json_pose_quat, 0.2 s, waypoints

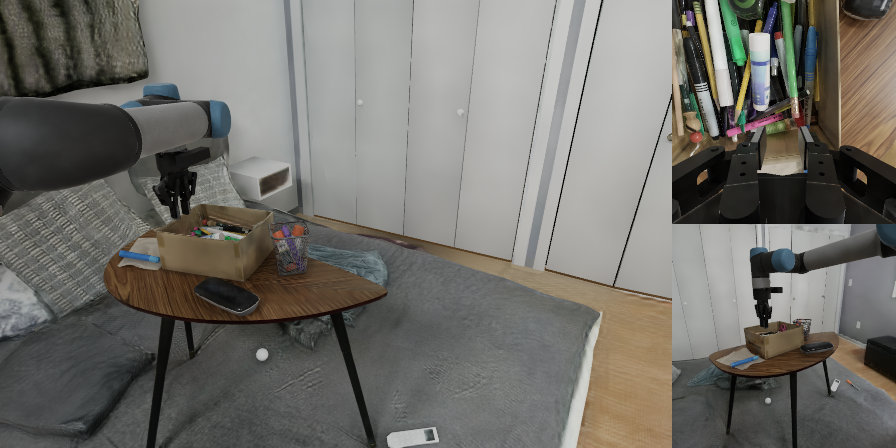R 827 144 145, 0 0 -100, -97 26 0, 29. Camera -159 -383 566, 91 12 -40, 13 -99 -1
{"arm": {"position": [0.827, 0.144, 0.145], "rotation": [0.000, 0.608, -0.794, 0.003], "gripper": 0.029}}

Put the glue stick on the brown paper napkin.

{"arm": {"position": [0.835, 0.070, 0.122], "rotation": [0.001, 0.582, -0.813, -0.002]}}
